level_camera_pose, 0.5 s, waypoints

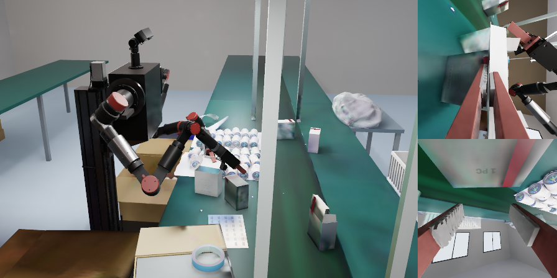R 130 703 1562, 64 71 29, -41 0 91, 59. L 24 741 1726, 24 27 -93, -13 -94 -31, 2. Camera 871, 0 34 94, 100 0 0
R533676640564571529459500591059 L506685682524527407487406469002

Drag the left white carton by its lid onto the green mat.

R532676640564571529459500591059 L509682678508545411468417455000
